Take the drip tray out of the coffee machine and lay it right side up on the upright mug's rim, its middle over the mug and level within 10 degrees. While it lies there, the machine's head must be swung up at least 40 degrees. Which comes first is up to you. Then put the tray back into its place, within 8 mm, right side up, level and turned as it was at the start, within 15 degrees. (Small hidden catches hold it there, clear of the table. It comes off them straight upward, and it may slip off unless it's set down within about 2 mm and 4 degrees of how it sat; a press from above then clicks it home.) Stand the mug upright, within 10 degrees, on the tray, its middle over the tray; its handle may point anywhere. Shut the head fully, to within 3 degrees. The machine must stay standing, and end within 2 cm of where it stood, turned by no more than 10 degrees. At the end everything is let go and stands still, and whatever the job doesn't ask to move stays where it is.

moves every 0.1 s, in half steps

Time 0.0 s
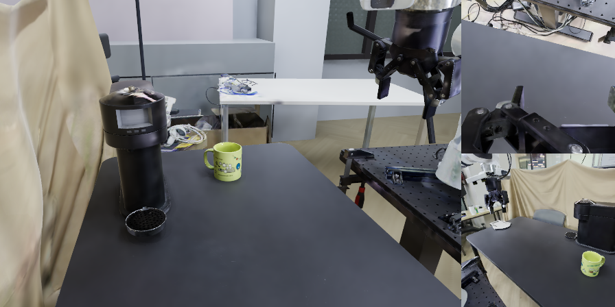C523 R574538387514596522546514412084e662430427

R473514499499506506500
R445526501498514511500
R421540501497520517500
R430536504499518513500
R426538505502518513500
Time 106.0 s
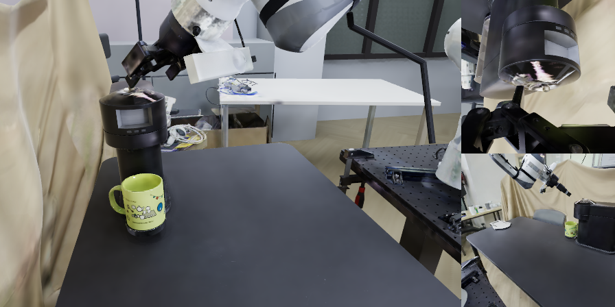C523 R459529404441565548438501422084e605449400

R505464489
R506468491
R504476492
R502490496
hold
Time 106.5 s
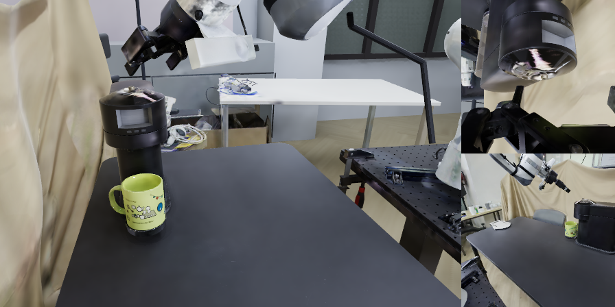C523 R459523403440564548438499422084e607447401

R500508500
R497508499
R496504498
R494502499
R494500502
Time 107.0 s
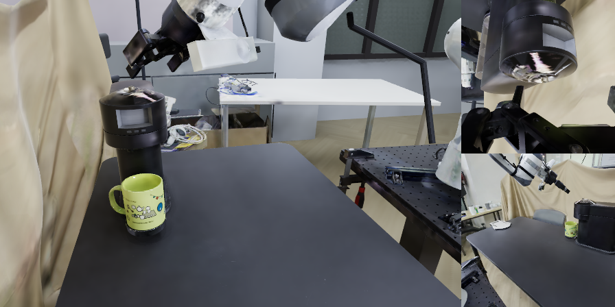C523 R460524402440564548438500422084e607447401

R494500502
R494500502
R493500500
R494500499
R494498499
R493498497
R493498497
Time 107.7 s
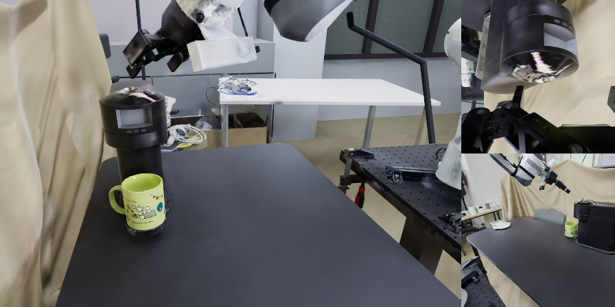C523 R460524403440565548438500422084e607447401

R496500498
R496500498
R497502499
R497502499
R497502499
R497502499
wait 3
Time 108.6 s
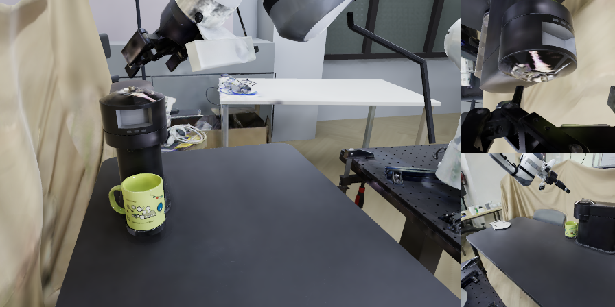C523 R459524403440564548438500421084e607447401

done
